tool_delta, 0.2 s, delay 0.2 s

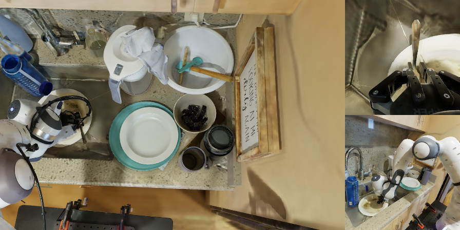R -400 1243 301, 35 94 7, -86 35 -37, 23. Camera 1276, 1 96 27, 100 -1 0

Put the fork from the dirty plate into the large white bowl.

R501499502499500500501
